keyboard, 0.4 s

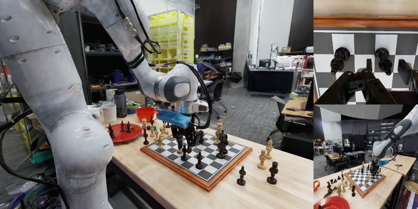R 105 360 633, 0 100 1, -67 -1 74, 42. Camera 431, -1 26 97, 100 3 0

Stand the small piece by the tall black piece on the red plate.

> a1 f5 s1
